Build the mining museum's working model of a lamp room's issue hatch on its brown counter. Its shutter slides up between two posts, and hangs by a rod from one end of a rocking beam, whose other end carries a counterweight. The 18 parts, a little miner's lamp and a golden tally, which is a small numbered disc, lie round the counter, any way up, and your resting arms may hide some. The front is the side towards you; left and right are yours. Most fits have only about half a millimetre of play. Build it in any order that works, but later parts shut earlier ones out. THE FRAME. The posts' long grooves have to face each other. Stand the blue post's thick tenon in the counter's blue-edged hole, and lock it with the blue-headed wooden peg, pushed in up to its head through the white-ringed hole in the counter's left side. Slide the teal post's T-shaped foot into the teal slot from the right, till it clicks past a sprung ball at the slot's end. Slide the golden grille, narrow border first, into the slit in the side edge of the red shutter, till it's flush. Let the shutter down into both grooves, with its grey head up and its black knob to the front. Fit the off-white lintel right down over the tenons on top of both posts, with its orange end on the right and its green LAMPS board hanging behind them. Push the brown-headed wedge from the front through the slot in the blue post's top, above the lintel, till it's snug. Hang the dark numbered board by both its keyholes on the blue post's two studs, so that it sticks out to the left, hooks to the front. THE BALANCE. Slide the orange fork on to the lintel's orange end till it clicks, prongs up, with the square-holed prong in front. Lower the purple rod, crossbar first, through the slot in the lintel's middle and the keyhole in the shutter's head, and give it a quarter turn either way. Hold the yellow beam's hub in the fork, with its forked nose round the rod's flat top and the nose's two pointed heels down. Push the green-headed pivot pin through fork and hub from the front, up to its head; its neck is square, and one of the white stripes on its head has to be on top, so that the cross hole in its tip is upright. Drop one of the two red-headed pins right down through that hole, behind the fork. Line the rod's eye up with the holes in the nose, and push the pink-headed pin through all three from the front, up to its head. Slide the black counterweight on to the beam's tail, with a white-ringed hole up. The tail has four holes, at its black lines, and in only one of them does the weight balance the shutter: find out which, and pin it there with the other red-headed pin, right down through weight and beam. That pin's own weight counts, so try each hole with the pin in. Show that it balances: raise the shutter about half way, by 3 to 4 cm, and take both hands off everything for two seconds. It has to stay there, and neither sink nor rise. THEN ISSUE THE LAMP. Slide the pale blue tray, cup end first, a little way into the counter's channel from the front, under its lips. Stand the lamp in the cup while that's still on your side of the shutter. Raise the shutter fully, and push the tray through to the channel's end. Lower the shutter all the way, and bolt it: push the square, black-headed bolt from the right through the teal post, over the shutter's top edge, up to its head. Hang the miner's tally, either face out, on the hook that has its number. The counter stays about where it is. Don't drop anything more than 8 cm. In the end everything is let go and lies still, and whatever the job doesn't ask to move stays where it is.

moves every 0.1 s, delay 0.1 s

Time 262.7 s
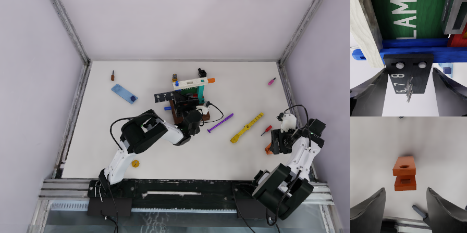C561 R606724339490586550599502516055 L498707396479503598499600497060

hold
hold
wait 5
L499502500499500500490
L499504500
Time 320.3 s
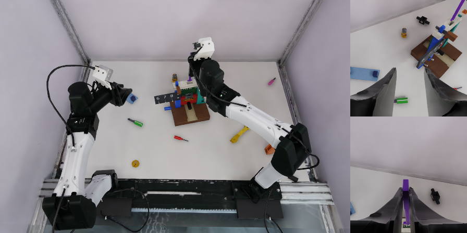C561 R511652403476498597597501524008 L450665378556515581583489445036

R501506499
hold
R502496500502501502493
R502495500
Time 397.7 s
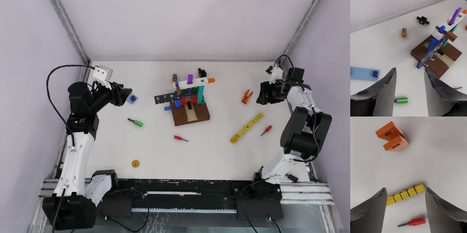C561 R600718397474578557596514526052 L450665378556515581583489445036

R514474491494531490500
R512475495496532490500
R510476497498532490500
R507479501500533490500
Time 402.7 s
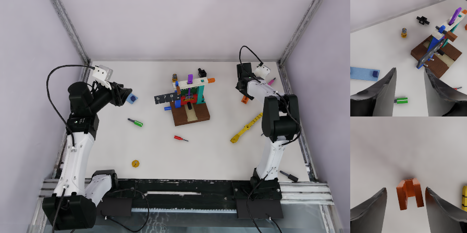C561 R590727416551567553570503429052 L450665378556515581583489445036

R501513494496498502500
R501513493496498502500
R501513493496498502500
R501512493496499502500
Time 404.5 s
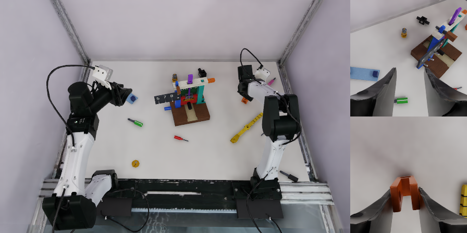C561 R590730414549570551571502430032 L450665378556515581583489445036

R498495495496498500490
R497490491492495500490
R499476495491489502490
R501463501492484504490
R511459507493480505490
R521457511496478506490
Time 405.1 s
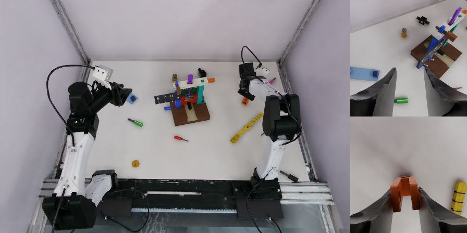C561 R591727413542577548578496438032 L450665378556515581583489445036

R523463510497476505490
R519468509497473505490
R511473510499471505490
R506476512500469505490
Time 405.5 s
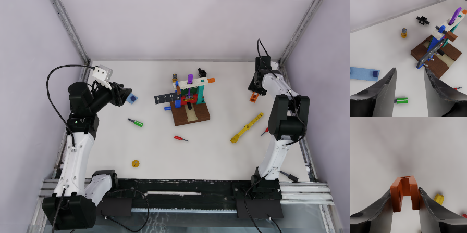C561 R600723414528582550589497455032 L450665378556515581583489445036

R504481513502469504490
R504486513502469504490
R504490514503469503490
R503493515504469503490
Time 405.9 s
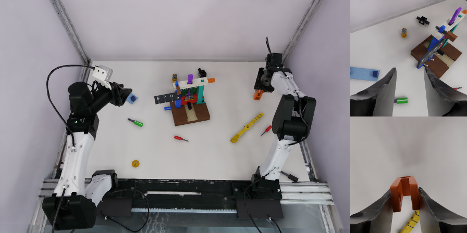C561 R602721416511584554598500479032 L450665378556515581583489445036

R502495514505469503490
R502494515506469504490
R502492516509469503490
R502490517510469503490
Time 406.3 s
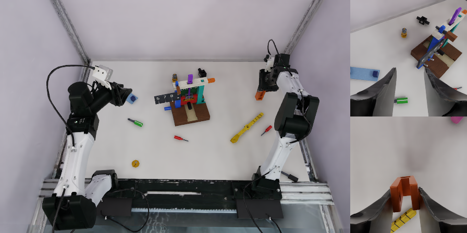C561 R605724417497584554600503502032 L450665378556515581583489445036

R502489516512469503490
R502488519514469503490
R504487520516471503490
R506486521518473502490
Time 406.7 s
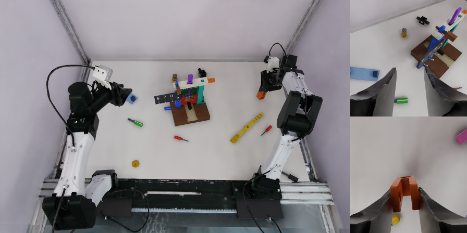C561 R607725418481581556596504527032 L450665378556515581583489445036

R505490519516478502490
R504492518514484502490
R502493516512488502490
R501493515511491502490
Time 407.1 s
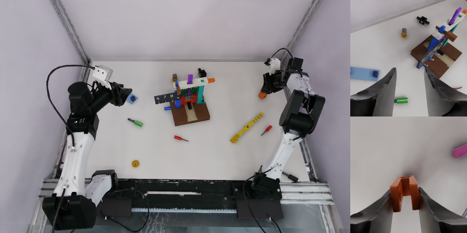C561 R610728420470576557590503543032 L450665378556515581583489445036

R500492513509493502490
R499493510508495502490
R498497507506496503490
R497499506505497503490
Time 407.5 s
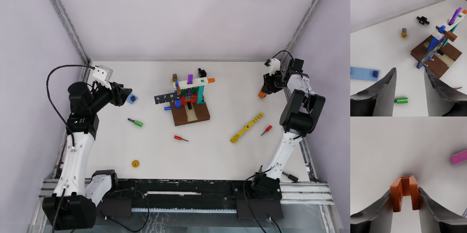C561 R611729422468574559588501547032 L450665378556515581583489445036

R496501504503497503490
R496501503503497503490
R496499503503497503490
R497496503503497503490
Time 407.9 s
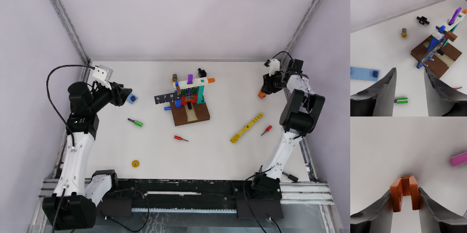C561 R611730422468574559588501548032 L450665378556515581583489445036

R497495503503498503490
R497495503503498503490
R497495503503498504490
R497495503503498503490
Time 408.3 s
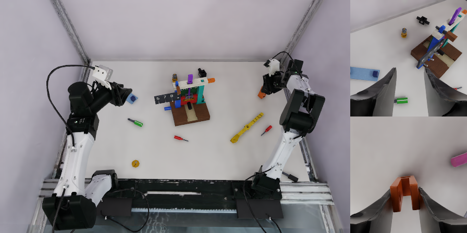C561 R610730422467573559588501548032 L450665378556515581583489445036

R498496503503498502490
R499497502
R499498501
hold
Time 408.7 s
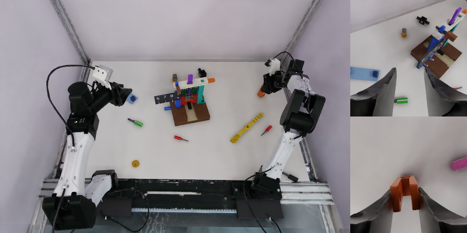C561 R610729423464571561587502550032 L450665378556515581583489445036

hold
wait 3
R500499500500500500523
R500499500500500500523
R500499500500500500522
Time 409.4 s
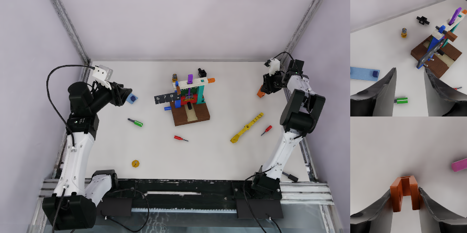C561 R610729423464571561587502550041 L450665378556515581583489445036

hold
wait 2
R499494493497500501500
R498489485493500502500
R506469487494505500500
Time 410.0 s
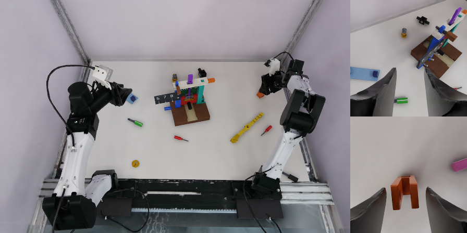C561 R610729422463571560587503550053 L450665378556515581583489445036

R515447492497510497500
R511444498498516492500
R503450497496521489500
R494467494493524489500
